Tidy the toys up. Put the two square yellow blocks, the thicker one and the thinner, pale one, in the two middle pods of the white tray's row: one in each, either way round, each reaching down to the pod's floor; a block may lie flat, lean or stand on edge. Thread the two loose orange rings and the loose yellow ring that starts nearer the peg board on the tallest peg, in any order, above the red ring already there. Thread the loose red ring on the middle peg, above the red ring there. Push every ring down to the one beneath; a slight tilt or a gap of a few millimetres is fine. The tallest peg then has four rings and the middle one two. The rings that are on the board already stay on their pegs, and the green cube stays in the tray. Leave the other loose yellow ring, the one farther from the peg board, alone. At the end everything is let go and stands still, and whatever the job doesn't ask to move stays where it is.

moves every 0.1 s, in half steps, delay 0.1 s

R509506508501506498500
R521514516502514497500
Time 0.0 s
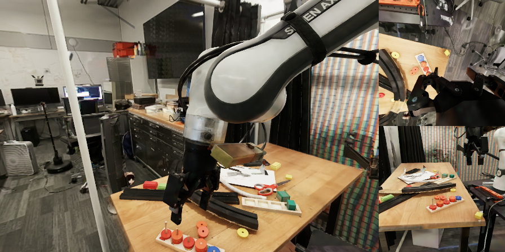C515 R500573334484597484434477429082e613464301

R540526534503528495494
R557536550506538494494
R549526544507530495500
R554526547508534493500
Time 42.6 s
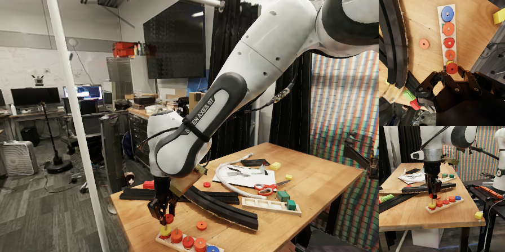C515 R482609376501600501445501417036e570476334

R492502502
hold
hold
R504498500
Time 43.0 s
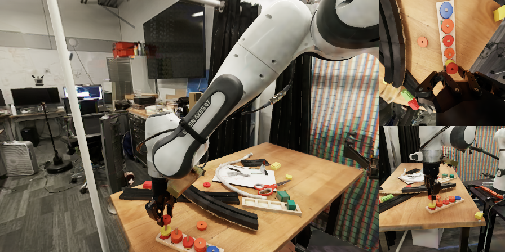C515 R480610377500600501445501416036e568477335

R504498500
R505498498
R504496498
R504496498
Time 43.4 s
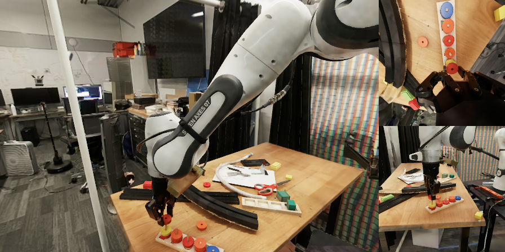C515 R480610377501600500445501417036e568477335

R502496497
R501496498
R501496498
R503496499
R503496499
R503496499
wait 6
R501504498
R500506500
R498508499
R497508501
R495510502
R495510502
R492512502
R489514503
R488514505
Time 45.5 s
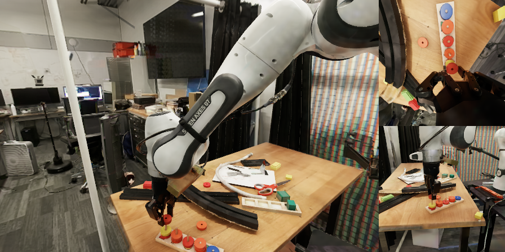C515 R480610376501600500445501416036e569477334

R487516507
R487516507
R486518508
R489522507
R492526507
R493530505
R493536505
R493542505
R492544507
R492550507
R490556506
R490556506
R500500500
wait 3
R511488501
R520476502
R516480504
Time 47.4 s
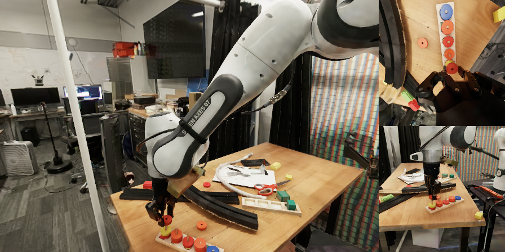C515 R481610376501600500445501417036e568477334

R510488506
R502500504
R495510504
R491516504
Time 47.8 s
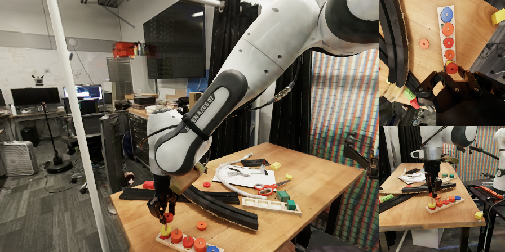C515 R482608376501600501445501417036e570476333

R489516503
R488516505
R488514505
R488512505
R488512505
R488512505
R487510507
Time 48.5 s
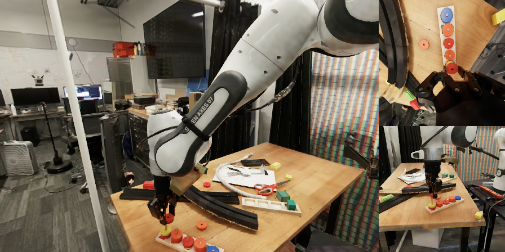C515 R482609376501600500445501417036e570476333

R485508506
R487504507
R491502504
R496500502
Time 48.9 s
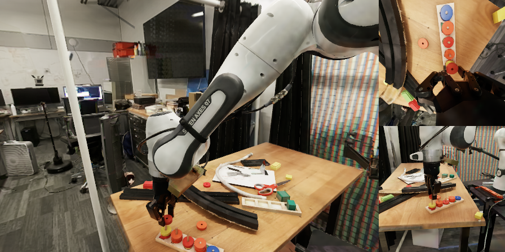C515 R481610376501600500445500417036e569477334

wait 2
R503498502
R503498502
R503498502
R503498502
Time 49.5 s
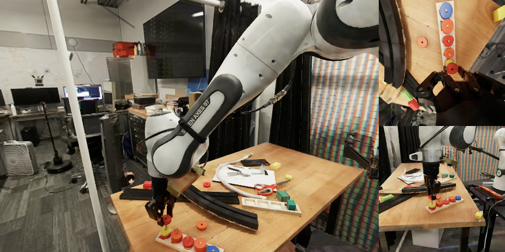C515 R480610376501600500445500416036e568477334

hold
hold
hold
hold
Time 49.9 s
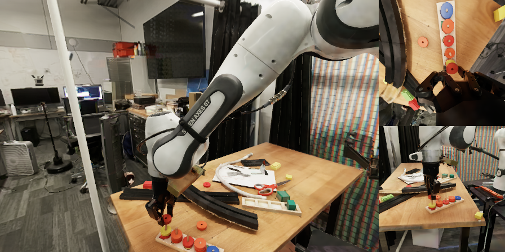C515 R480610377501600500445501417036e568477334

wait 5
R501500498
R500502500
R498504499
R498506499
R496508500
R496510500
R493510501
R491512500
R490514501
R489514503
R489516503
R489516503
R492520502
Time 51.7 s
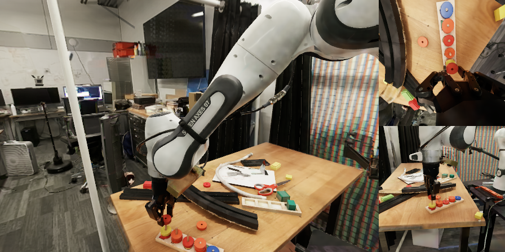C515 R480610377501600501445501417036e568477335

R495524502
R497526501
R497530501
R497532501
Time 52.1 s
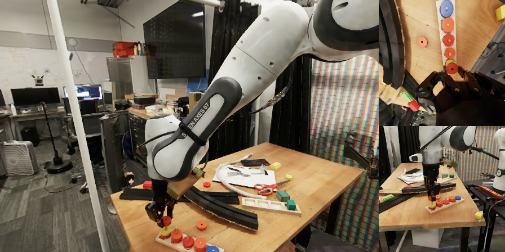C515 R480612377501600501445501417036e567478335

R496530502
R496530502
R495530504
R495526504
